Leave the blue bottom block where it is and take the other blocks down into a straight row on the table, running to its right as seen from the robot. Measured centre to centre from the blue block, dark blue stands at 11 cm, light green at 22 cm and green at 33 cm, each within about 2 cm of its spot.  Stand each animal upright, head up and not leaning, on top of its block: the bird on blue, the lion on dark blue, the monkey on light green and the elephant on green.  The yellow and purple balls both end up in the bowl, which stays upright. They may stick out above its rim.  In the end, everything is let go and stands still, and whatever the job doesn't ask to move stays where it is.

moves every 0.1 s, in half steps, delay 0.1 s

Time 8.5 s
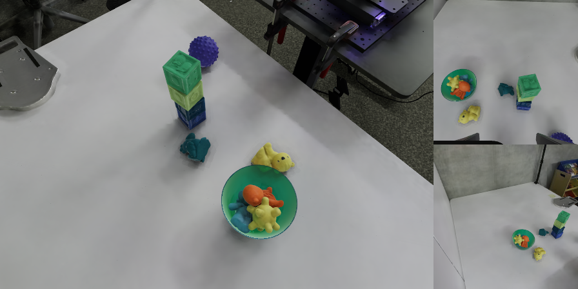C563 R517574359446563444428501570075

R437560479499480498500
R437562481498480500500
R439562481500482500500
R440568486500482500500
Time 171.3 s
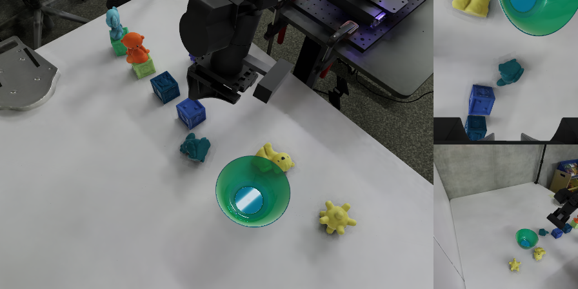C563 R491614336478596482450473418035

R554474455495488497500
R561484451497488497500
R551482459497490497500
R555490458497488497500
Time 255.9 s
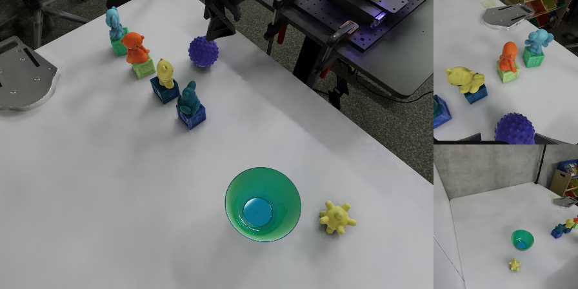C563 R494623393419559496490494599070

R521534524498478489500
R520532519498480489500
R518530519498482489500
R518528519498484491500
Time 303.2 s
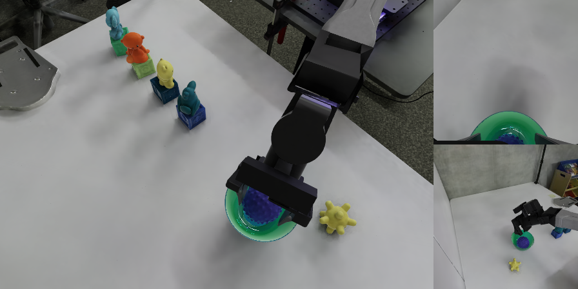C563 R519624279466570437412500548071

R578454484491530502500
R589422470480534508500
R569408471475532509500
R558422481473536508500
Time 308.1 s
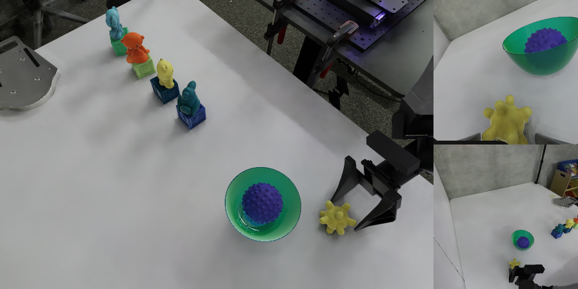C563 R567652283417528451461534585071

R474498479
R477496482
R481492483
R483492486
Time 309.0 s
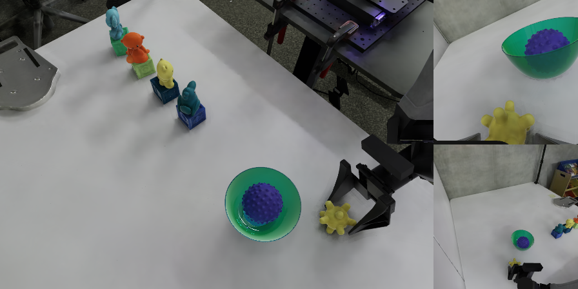C563 R564652282416526452462535586071

R504496493
R505500495
R505500497
R502500499
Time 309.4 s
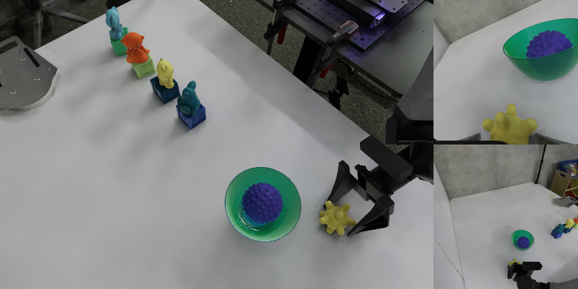C563 R563652281417526452461535585071

R502500499
hold
R502500500498500500495
R500500500500500500495
R500500500500500500495
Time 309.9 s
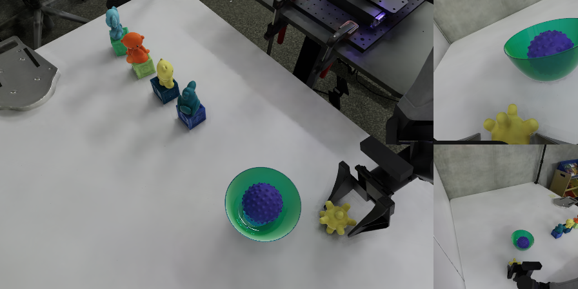C563 R563652281417526451461535585068

R500500502500500500492
R500500500500500500495
R500500500500500500492
R500502502500500500492
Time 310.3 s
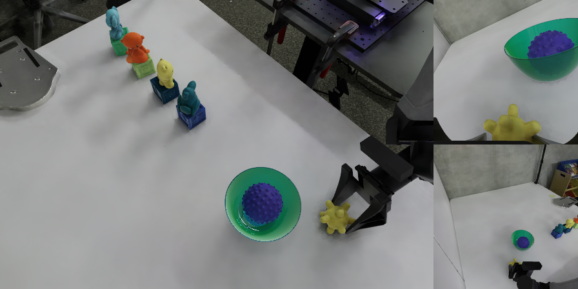C563 R563652281417526451461535585055

R500502502500500500495
R500502502500500500492
R501502502500500500492
R501502502500500500495
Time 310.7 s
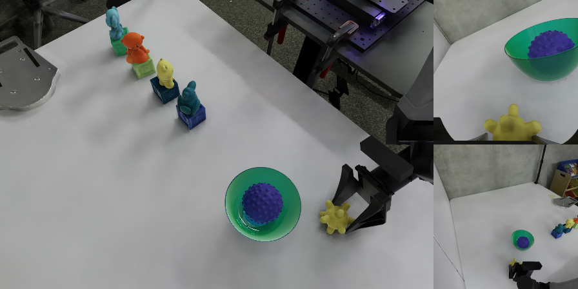C563 R563652280417526451461535585052

R500502502500500500492
R499502504500500500495
R500502502500500500495
R501504504502500500506
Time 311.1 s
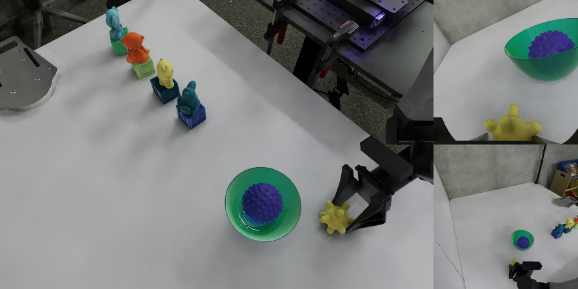C563 R563651280417526451461536585050

R501504504
R499502504
R499502504
R499502504
R499502504
R500502502
R500502502
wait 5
R500490498498500500500
R499478494
R498464489494500501500
R498450483490500500500
R499438479488500499500
R497428477484500500500
R496420472482500500500
R497414469482500500500
R497416469480500499500
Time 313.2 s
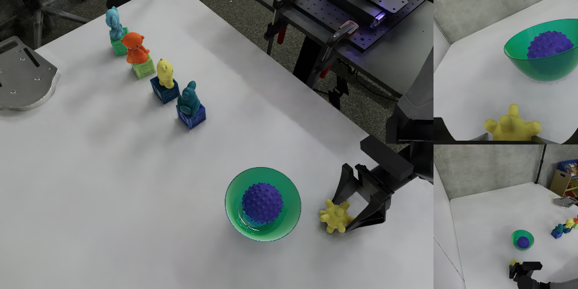C563 R563651281417526451461535585050

R497418469482500500500
R496426472482500500500
R496430474484500500500
R498432475484500500500
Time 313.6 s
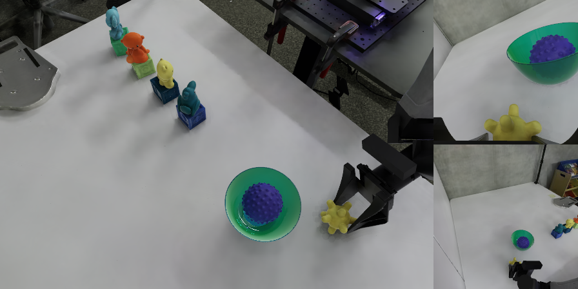C563 R563649280417525451461536585050

R496432474484500500500
R498438475484500498500
R498456483488500499500
R498480491
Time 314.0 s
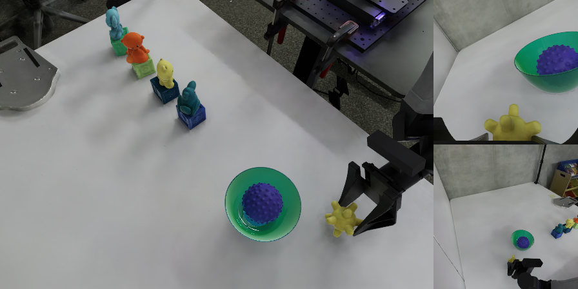C563 R563642277417522449460541582050

hold
R498510501
R500510502
R500508502
R500508500
R502508500
R500508500
R500508500
R500508500
R502508500
R509482480507492497500
R518458457512484495500
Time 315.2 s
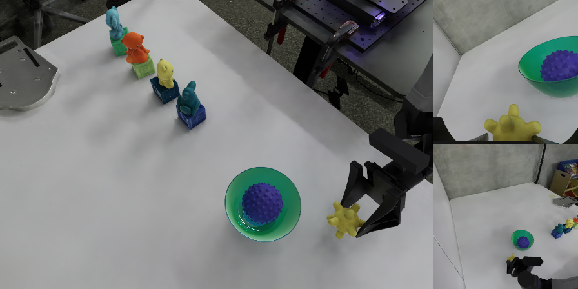C563 R563640277417522449460541582050

R516416434513474489500
R508370414508468485500
R502368424495476488500
R474368438486484490500
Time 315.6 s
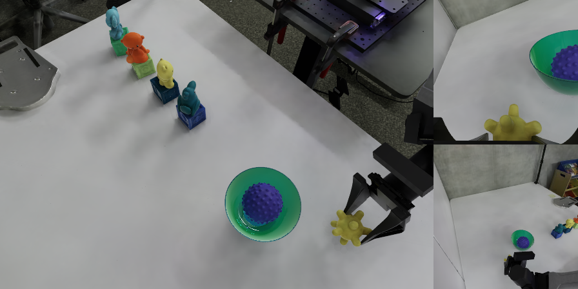C563 R565639272425537446454530584050

R453398466496488491500
R436422483506490491500
R447434488501492494500
R446424487497492495500
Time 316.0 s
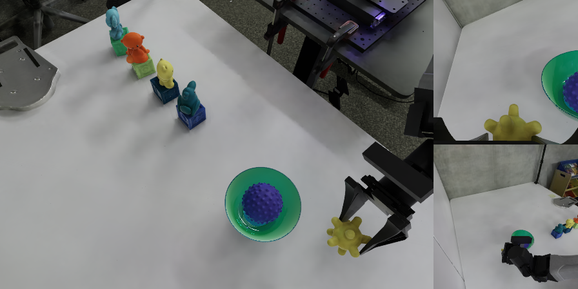C563 R556630268429544444454531583050

R445420491497492493500
R438412492498492491500
R452410487493492496500
R442408492491494496500
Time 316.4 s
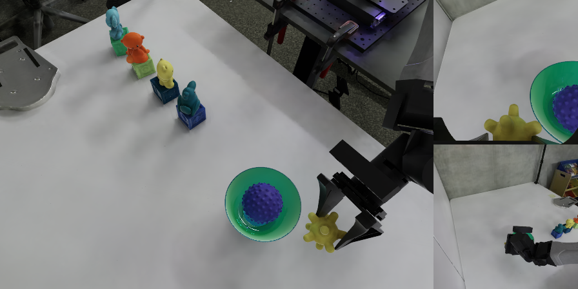C563 R546628270433551447455530584050

R442416503495494495500
R435418505497494493500
R449422500495494497500
R444424503493494496500
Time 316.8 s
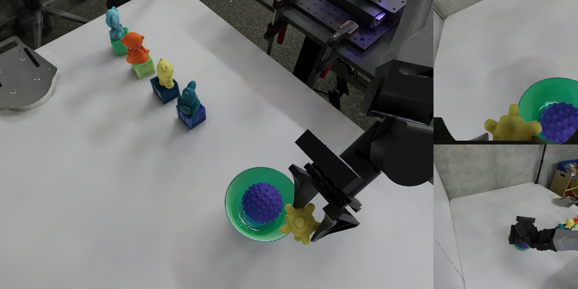C563 R536624273436557448458530586050

R443434513496494493500
R438436518498494491500
R449436508493494494500
R443442513493494494500
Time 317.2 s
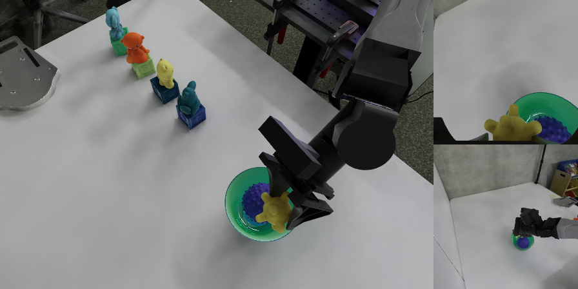C563 R525620278439562450461531587050

R445458522498494491500
R442464527499492487500
R453466516496494493500
R463494516497486485500
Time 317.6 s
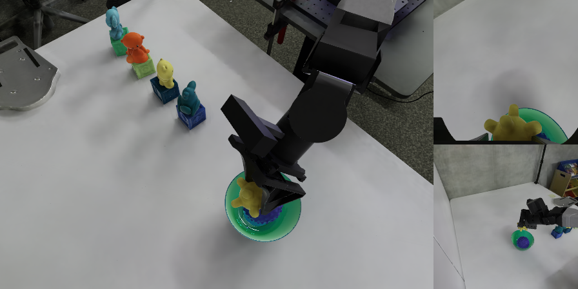C563 R515615283443565450464534587050

R478522522504478474500
R508542502503472472500
R526556488502470474500
R541560481501472478500
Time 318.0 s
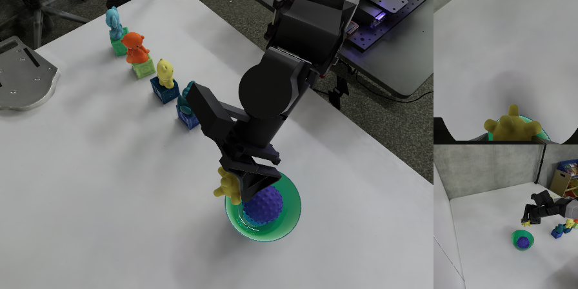C563 R509615287453571448464538585050

R542550479502476484500
R531540483500482492500
R520532484499488498500
R513530487500490500500
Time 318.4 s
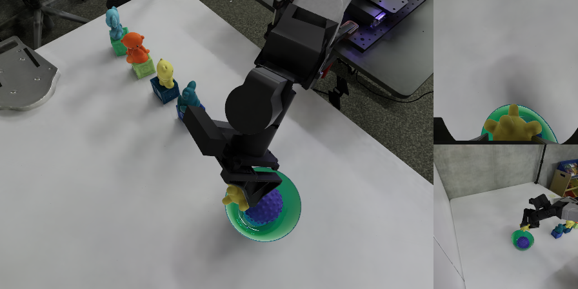C563 R513621286464575444461542582050

R517542496504492499500
R516550500507492497500
R516556502507494497500
R518560502509494498500
